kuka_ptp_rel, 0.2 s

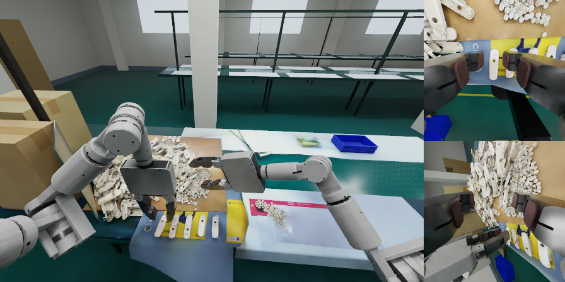R joints 142 -74 -117 -85 67 68 62, 609 56 120, 43 77 -46, -24 -40 -89, 101. L joints -141 -92 143 -105 -48 128 -74, 469 196 30, 4 0 -100, -8 -100 0, 55. Torso joints 172. Base. Camera 57 -1 662, 83 0 -55, 0 -100 0

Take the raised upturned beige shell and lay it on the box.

L: PTP_REL {A1 -1.36, A2 -0.57, A3 -0.99, A4 0.34, A5 -1.21, A6 1.13, A7 -0.31}
L: GRIP(56.2)
